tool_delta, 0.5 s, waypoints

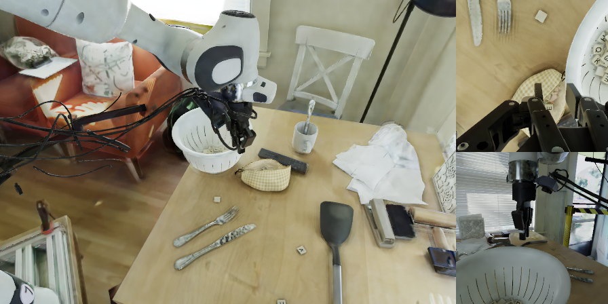R 19 495 532, 1 100 -3, -47 3 88, 30. Camera 688, -2 70 72, 100 2 0

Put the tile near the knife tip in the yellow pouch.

R469319594497500509501
